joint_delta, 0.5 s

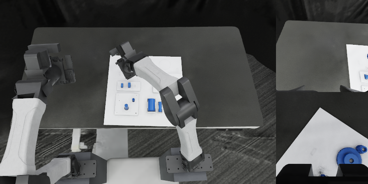R joints 31 123 96 -35 0 -1, 420 -6 43, 41 23 -88, 51 -86 1, 10. L joints 0 73 72 -41 0 -1, 339 249 225, 74 0 -67, 1 -100 1, 74. Camera -39 -22 909, 39 -2 -92, -5 -100 1

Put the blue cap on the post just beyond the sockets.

R502494504501500504490
